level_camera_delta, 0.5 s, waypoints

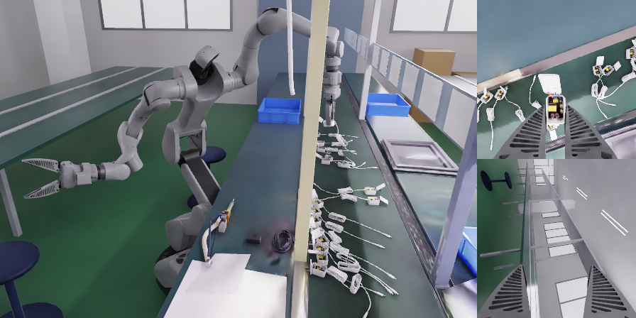R -754 556 1137, -78 -18 -60, 6 -98 21, 119. L 444 501 1662, 7 100 0, 50 -3 86, 35. Base. Head 32 44. Camera 822, 0 39 92, 100 0 0

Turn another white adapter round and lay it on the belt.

R500500500500500499500 L499500497500500500494 B500500500 E500499
